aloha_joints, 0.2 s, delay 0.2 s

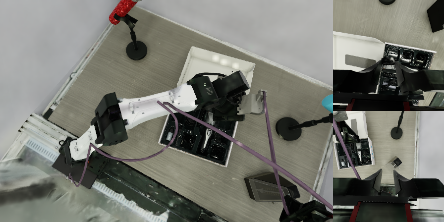R joints -19 46 69 -64 -15 -13, 200 -334 282, 76 1 -65, 1 -100 0, 39. L joints -43 135 126 -42 18 22, 396 -119 122, 21 -63 -75, -95 -32 0, 45. Camera 144 -3 770, 23 13 -97, 47 -88 -1
[-0.752, 2.364, 2.192, -0.738, 0.318, 0.389, 0.51, -0.338, 0.811, 1.201, -1.124, -0.263, -0.219, 0.44]

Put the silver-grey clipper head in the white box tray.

[-0.775, 2.449, 2.296, -0.769, 0.396, 0.468, 0.46, -0.338, 0.811, 1.201, -1.124, -0.263, -0.219, 0.45]
